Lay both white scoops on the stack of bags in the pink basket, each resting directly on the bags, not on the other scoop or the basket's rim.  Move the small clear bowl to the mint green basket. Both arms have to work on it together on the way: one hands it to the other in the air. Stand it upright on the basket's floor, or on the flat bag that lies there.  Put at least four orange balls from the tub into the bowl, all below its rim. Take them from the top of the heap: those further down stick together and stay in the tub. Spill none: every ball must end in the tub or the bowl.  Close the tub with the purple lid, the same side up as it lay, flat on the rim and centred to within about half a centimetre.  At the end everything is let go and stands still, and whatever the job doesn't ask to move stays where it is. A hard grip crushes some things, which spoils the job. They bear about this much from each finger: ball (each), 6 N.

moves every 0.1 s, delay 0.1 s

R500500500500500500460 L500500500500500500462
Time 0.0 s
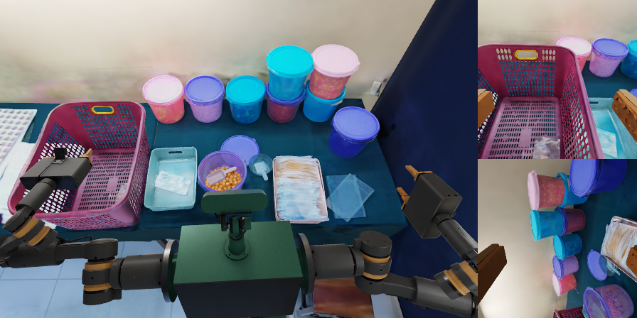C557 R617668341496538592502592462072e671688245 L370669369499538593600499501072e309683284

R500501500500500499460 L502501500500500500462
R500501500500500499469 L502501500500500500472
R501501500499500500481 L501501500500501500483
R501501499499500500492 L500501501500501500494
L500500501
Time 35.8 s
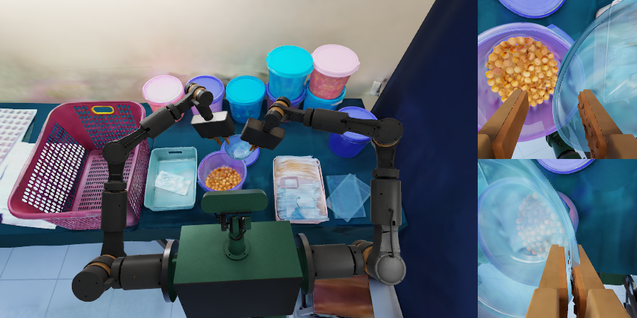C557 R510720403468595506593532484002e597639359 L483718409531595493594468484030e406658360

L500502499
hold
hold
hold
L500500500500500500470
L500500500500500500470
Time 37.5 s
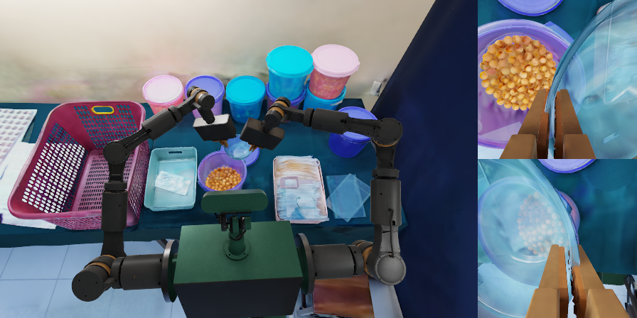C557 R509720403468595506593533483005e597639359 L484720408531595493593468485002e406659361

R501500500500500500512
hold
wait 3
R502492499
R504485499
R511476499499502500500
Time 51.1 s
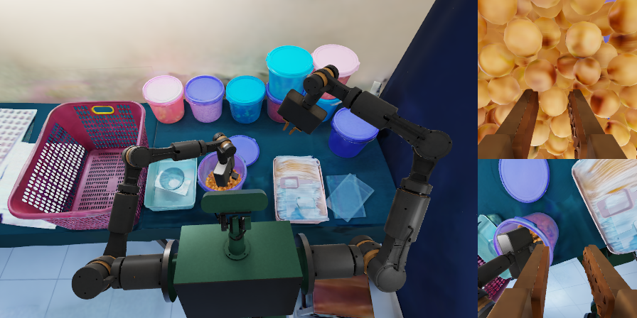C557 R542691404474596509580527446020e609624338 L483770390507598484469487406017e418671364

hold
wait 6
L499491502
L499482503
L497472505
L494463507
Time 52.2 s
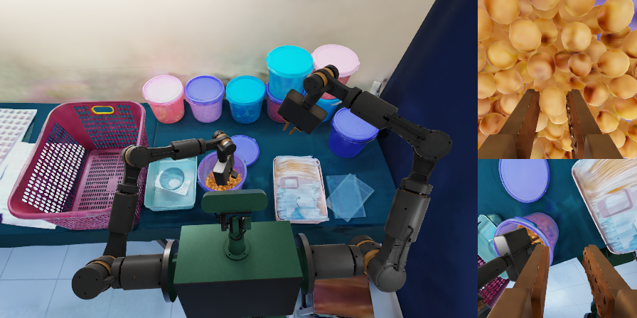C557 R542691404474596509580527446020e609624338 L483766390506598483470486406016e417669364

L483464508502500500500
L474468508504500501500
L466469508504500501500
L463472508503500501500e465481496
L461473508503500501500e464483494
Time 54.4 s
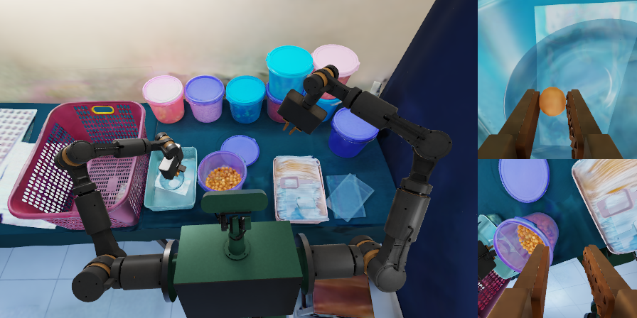C557 R542691404474596509580527446020e609624338 L422774407500600501471501404016e378659360

L491512496e497505502
L498502499
hold
hold
hold
L500500500500500500510
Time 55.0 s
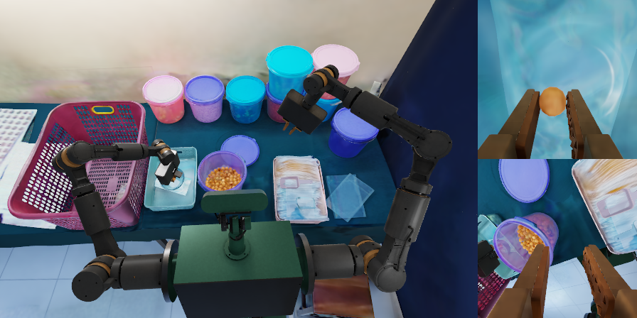C557 R542691404474596509580527446020e609624338 L416783404500600500471500404016e375662361

L500500500500500500510
hold
hold
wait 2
L500489500
L500479500
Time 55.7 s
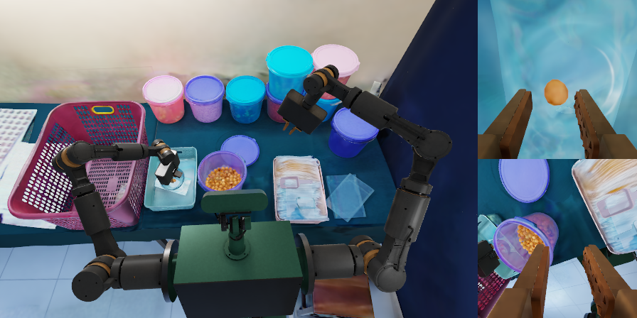C557 R542691404474596509580527446020e609624338 L416782404500600500471500404025e375661360

L501467501500500500494
L500460501500500500494
L511460499500499500500
L522461496499498499500
L532466494498497499500
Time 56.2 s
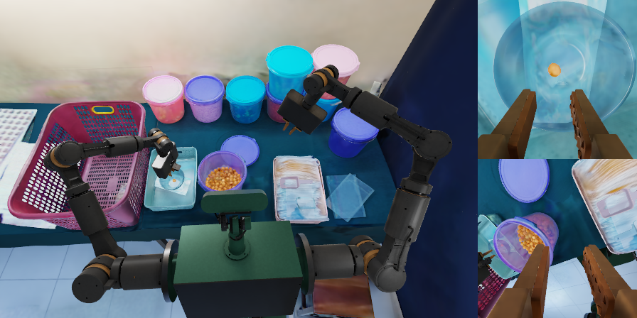C557 R542691404474596509580527446020e609624338 L418766403500600498471498404020e374654356

L539469493497496499500
L541471492497497499500
L542471491497497499500
L542472491497497499500
L543471491497497499500
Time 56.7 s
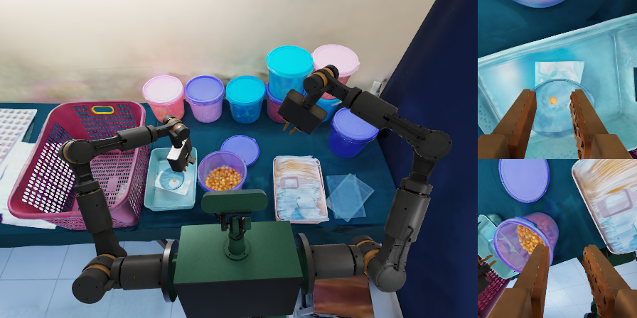C557 R542691404474596509580527446020e609624338 L438749399502600493477493403020e386649354

L543471490497497499500
L541472491497496499500
L542472491496496499500e524509505
L542472491497497499500e524513507
L526484494
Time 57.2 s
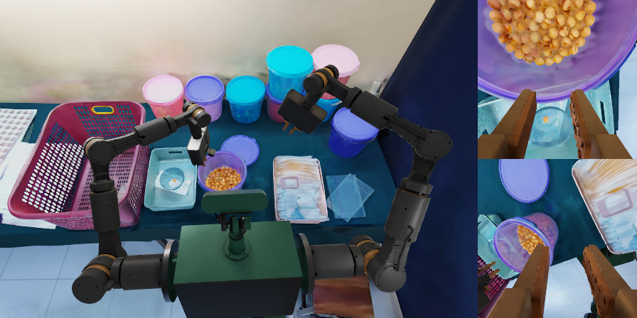C557 R542691404474596509580527446020e609624338 L463730395505599486484487402020e401648354

L507498498
hold
hold
L510523501e510509505
L531573498499499500500e531530514
L543610489e546546517
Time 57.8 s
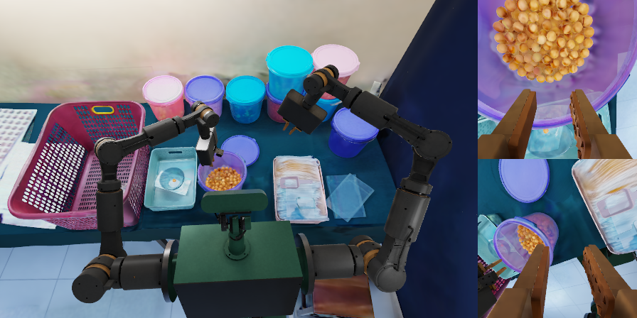C557 R542691404474596509580527446020e609624338 L471737395507599486485487402020e407652356

L531590484498500501500e538540511
L513541489e517519504
L502508497
hold
hold
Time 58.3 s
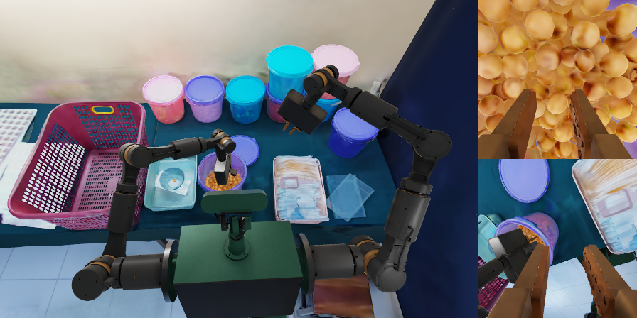C557 R542691404474596509580527446020e609624338 L482766391506598484485485402020e420666362

hold
L500501500
L500502499
L500502499
L500502499e492510507
L500503499e491511508
L501504498
L500503500
L500502500
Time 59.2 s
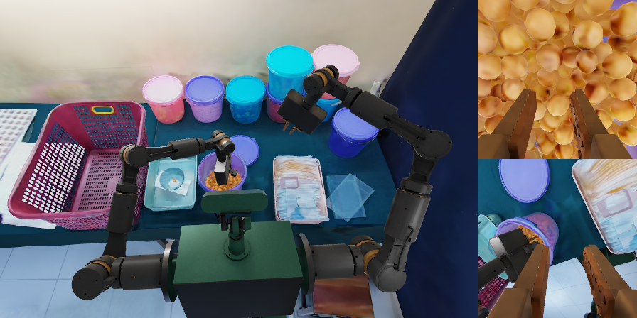C557 R542691404474596509580527446020e609624338 L482766391506599484486486402020e417668363

L500502499
L500503499
L500503500
L500502500e497506503
L500502500e497506503
L501503499
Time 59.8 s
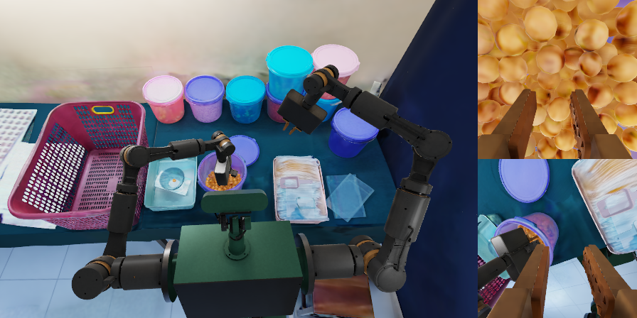C557 R542691404474596509580527446020e609624338 L482768391506599485486486402020e417669364

L501503499
L500502499
L500502500
L500503500
hold
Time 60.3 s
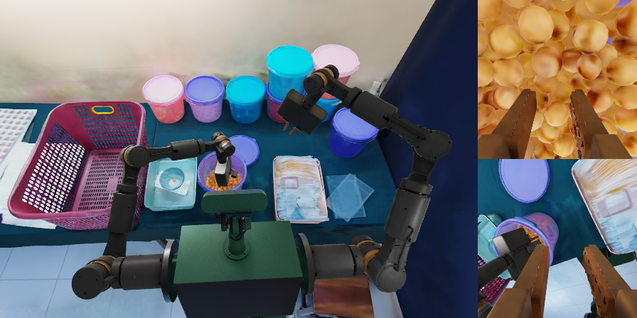C557 R542691404474596509580527446020e609624338 L482769390507599484486485402020e417670364

L499501500
L498501500
L498502499
L499502500
L499502500
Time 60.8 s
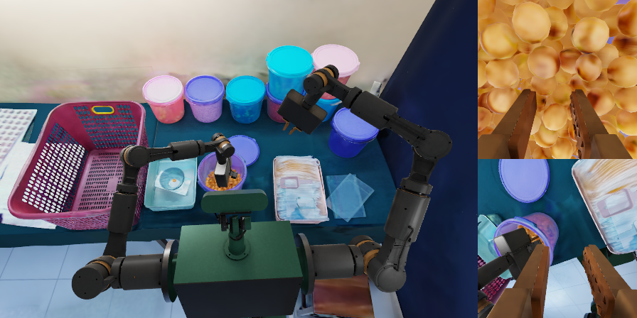C557 R542691404474596509580527446020e609624338 L482770390507599484485485402020e416670364

L498502500
L498501500
L498500500
L497500500
L497500500
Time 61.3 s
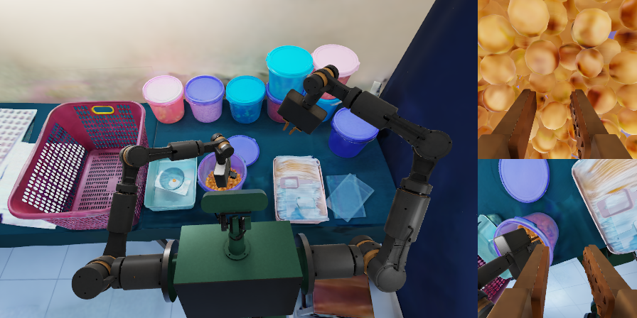C557 R542691404474596509580527446020e609624338 L481770390507599484485485402020e416670365

L498500500
L498500500
L497500500
L497501500
L498501501
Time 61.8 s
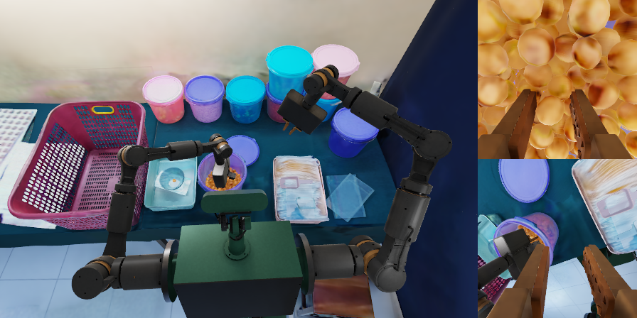C557 R542691404474596509580527446020e609624338 L480771389507598484485485402020e415670365

L498500500
L498500500
hold
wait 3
L500500500500500500494
L500500500500500500494
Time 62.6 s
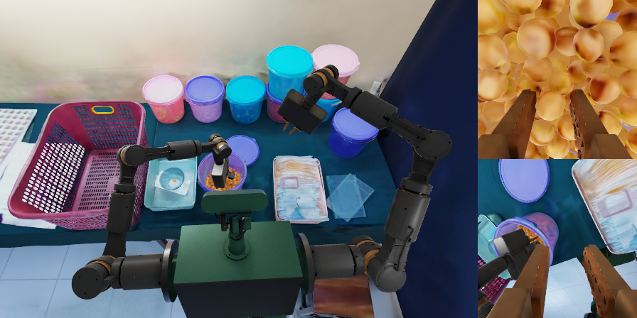C557 R542691404474596509580527446020e609624338 L479771390507598484485485402018e414670365

hold
hold
hold
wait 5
L499489501
L499479503
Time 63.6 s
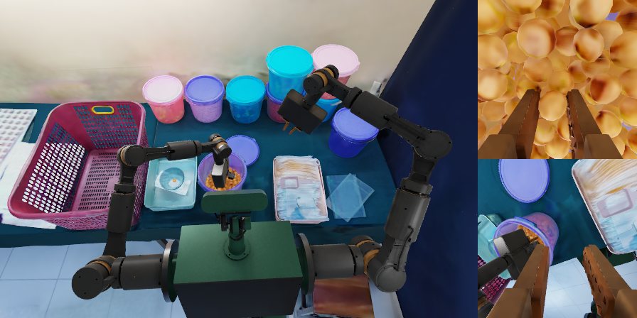C557 R542691404474596509580527446020e609624338 L479770390506598484486485402015e414669365

L499467506
L498458507
L492456507
L485459505502499500500
L472464507503499501500
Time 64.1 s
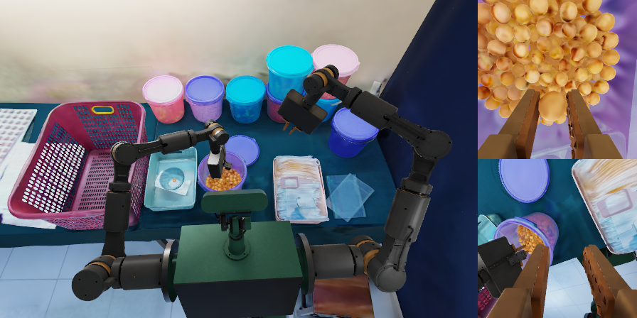C557 R542691404474596509580527446020e609624338 L475751392506599484486485402015e409662362

L461468508504500501500
L456468509505500501500
L457469508504500501500
L456469508504499501500
L456469508504499501500
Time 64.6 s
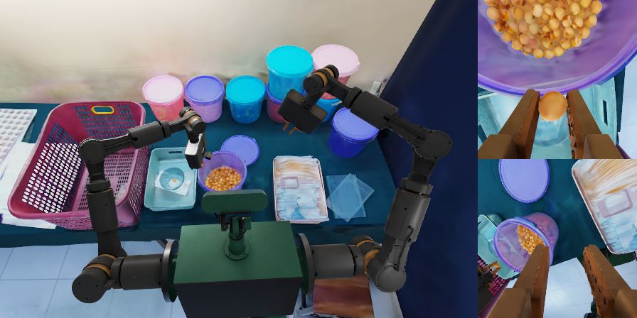C557 R542691404474596509580527446020e609624338 L454734395504600491487492401015e393650356

L476482505
L495495501
hold
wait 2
L496507504501500501500e499501501
L484527512503498502500e494506504
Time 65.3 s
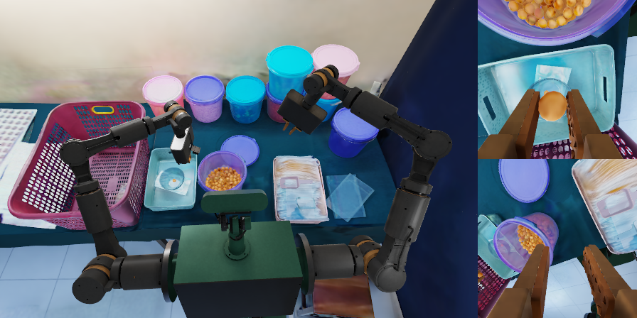C557 R542691404474596509580527446020e609624338 L445727396503600494488495401015e385646352

L470551519504497503500e487512508
L459569517504498503500e482517511
L453579508503499503500e479520511
L456578495501501501500e479521510
L462571485499502499500e480520509
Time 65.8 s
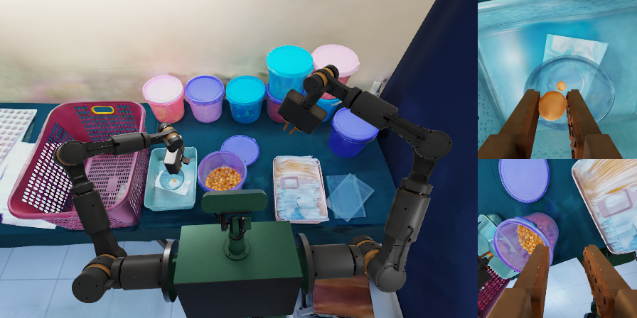C557 R542691404474596509580527446020e609624338 L427760404498600503489502401015e378653356

L472555480497501499500e485517507
L484533484498501499500e490511504
L494513492e496504501
L499502498
hold
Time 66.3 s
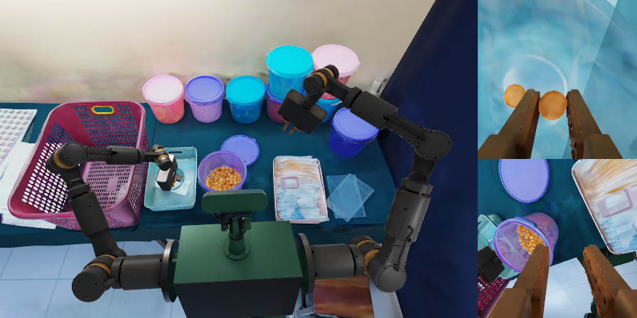C557 R542691404474596509580527446020e609624338 L417781396500600500487500401015e371660359

hold
hold
L499500500500500500515
L500500500500500500515
L500500500500500500508
hold
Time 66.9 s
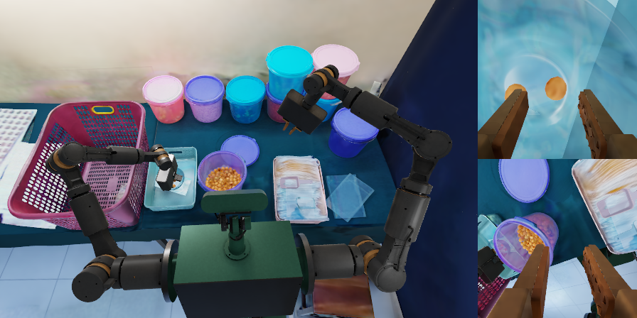C557 R542691404474596509580527446020e609624338 L417781396500600500487500401030e371660358

hold
hold
L500490500
L500480500
L501467501500500500494
L500460501500500500494
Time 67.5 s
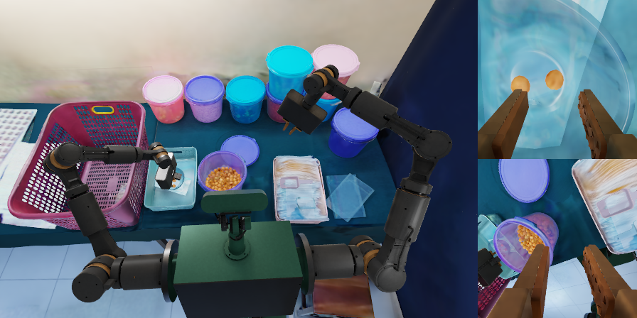C557 R542691404474596509580527446020e609624338 L417777396500600500488500401030e371658357

L511459500500500498500
L522462499499499496500
L533467498497499494500
L540470496496499493500
L542472496496498494494
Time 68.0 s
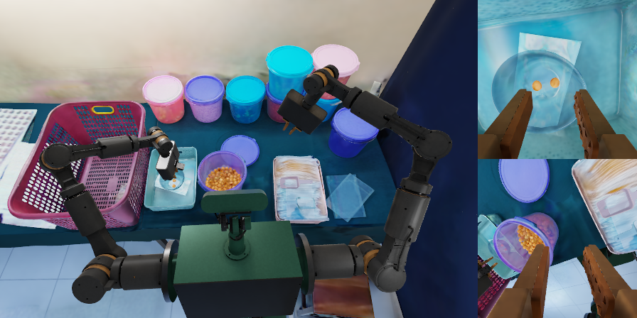C557 R542691404474596509580527446020e609624338 L425756396505600497489497401025e370651352

L543471496496498494494
L544471495497499493500
L542472495496499493500
L542471495496498494500
L543472495496498493500
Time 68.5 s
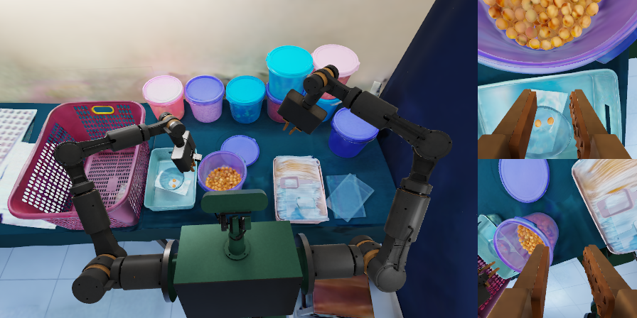C557 R542691404474596509580527446020e609624338 L451738394519598489491491401020e380649354

L543472494496499493500e515509508
L543472495496498494500e515512510
L526485497498499496500
L507497499
hold
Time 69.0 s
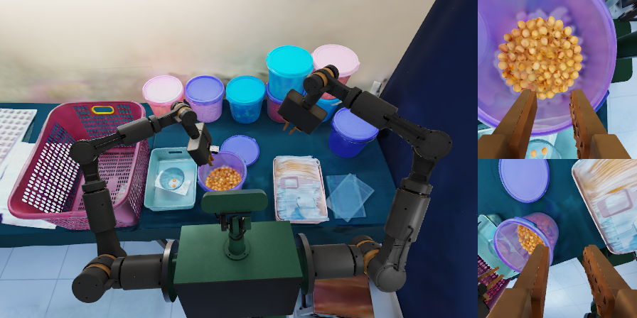C557 R542691404474596509580527446020e609624338 L469726392529594485493487401020e388652357

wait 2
L504511501e504504503
L515540502499500500500e515513509
L525571501e527523515
L526584496499500500500e530528516
L520577491e527527513
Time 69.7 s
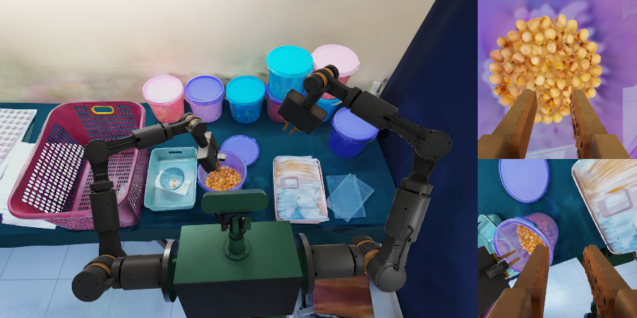C557 R542691404474596509580527446020e609624338 L477747393530594485494486401020e394658361

L512553491e519519508
L504522494e507508503
L500504498
hold
hold
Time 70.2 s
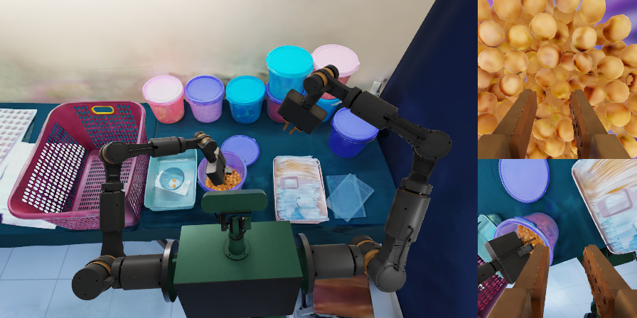C557 R542691404474596509580527446020e609624338 L481766391529594483493485401020e401666365

hold
L501501500
L501502500
L501502500e493509504
L501502501e492511505
L501503500
L501502500
L501502499
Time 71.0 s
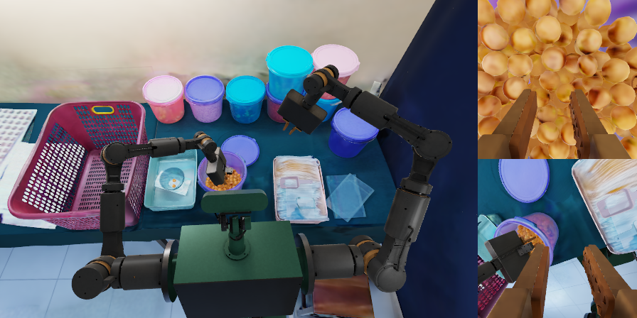C557 R542691404474596509580527446020e609624338 L482766391529594484493486401020e400669366

L501503499
L500503500
L500502500e496505502
L501502499e496506502
L502502499
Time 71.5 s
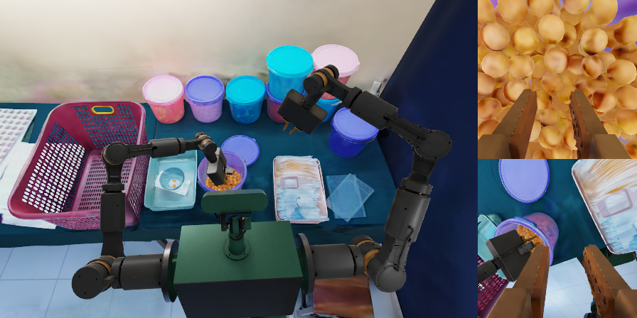C557 R542691404474596509580527446020e609624338 L482767392529594485493486401020e400670367

L501503500
L501503499
L501502499
L501502500
L501503500
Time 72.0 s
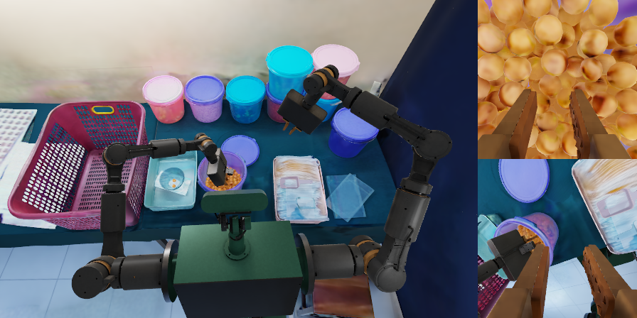C557 R542691404474596509580527446020e609624338 L482768391530594484493486401020e400671367

L501502500
L501502499
hold
L501501500
L502501500
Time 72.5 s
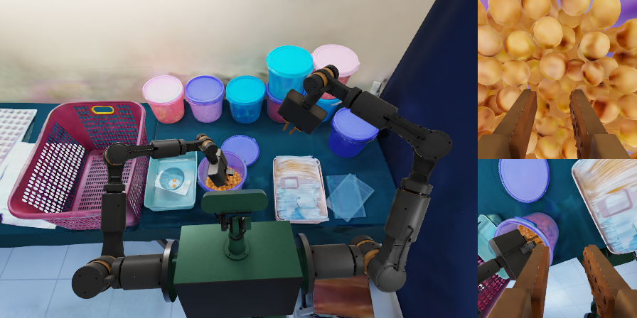C557 R542691404474596509580527446020e609624338 L483769391530594484493486401020e400671367

L502502500
L502502500
L502502499
L502501500
L502500500
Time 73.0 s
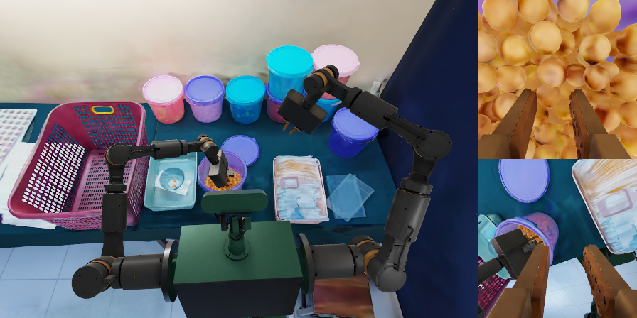C557 R542691404474596509580527446020e609624338 L484770390530594484493485401020e401672367

L502500500
L502500500
L503500500
L503501500
L502501500
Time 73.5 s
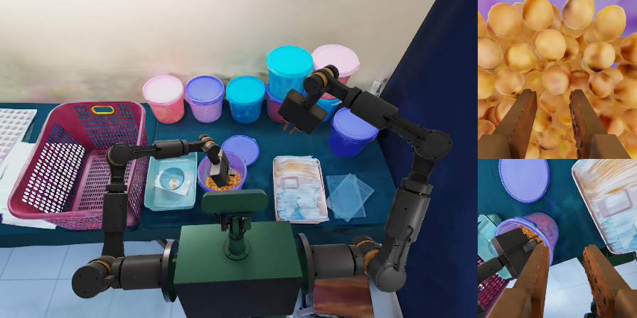C557 R542691404474596509580527446020e609624338 L485770391530594484493486401020e402672367

L502500500
L503500500
L503500500
L502500500
L503500499
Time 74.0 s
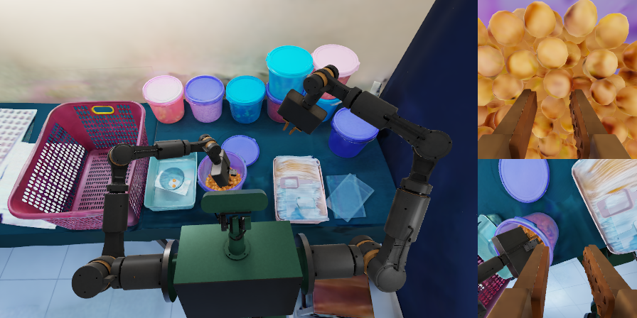C557 R542691404474596509580527446020e609624338 L486770391529594484493486401020e403673367

L503500500
L502500500
L502500500
L503500500
L503500500
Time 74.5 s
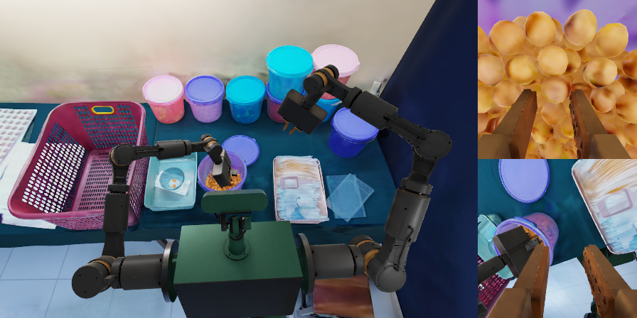C557 R542691404474596509580527446020e609624338 L487770391529594484493486401019e404673367

L502500500
L502500500
hold
hold
hold
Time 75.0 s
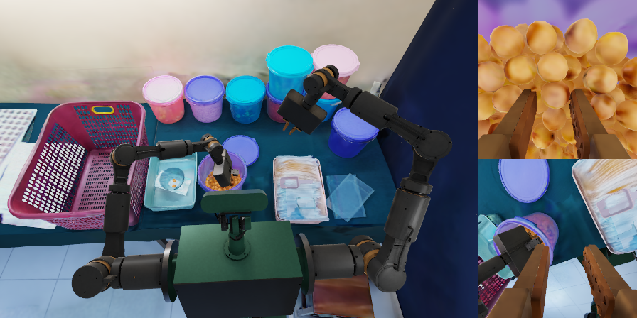C557 R542691404474596509580527446020e609624338 L488770391529594484493486401019e405673367

hold
L501500500
L502500500
L502500500
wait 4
L501500500500500500495
L501500500500500500495
